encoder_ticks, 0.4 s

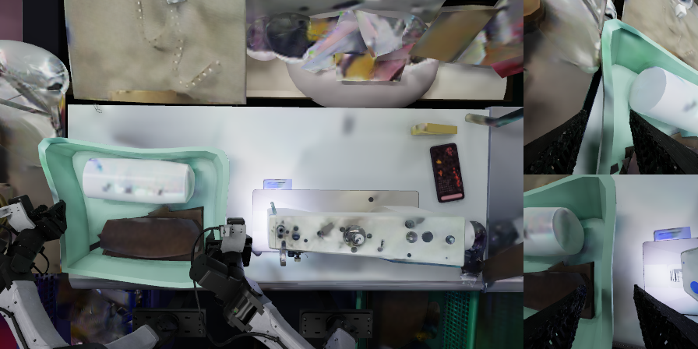R joints 55 99 73 -37 18 55, 281 70 123, 50 17 -85, -2 -98 -21, 66. L joints 51 106 77 -35 31 24, 342 515 112, 64 -6 -77, 23 -94 26, 59. Camera 462 -12 1098, -3 -1 -100, 1 -100 1
2675,3176,2883,1628,2254,2669,66,2623,3258,2926,1645,2405,2316,59

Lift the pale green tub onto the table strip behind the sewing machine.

2676,3270,2842,1771,2257,2670,64,2592,3300,2849,1806,2381,2282,58
